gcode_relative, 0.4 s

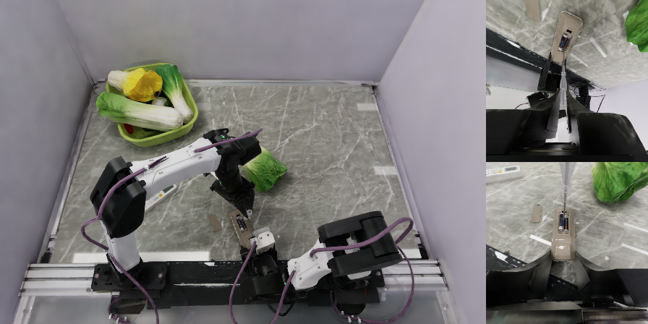R 91 -33 18, 87 37 -32, 39 -92 0, 49. L 148 -14 146, -22 -19 -96, 67 -74 -1, 14. Camera -191 19 969, 51 -3 -86, -1 -100 3

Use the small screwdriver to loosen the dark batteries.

T1 G91 G1 X0.0 Y0.0 Z0.0 A0.0 B0.0 C0.0 S38.2
T2 G91 G1 X-2.1 Y-0.9 Z-1.0 A0.0 B0.0 C0.0 S0.0
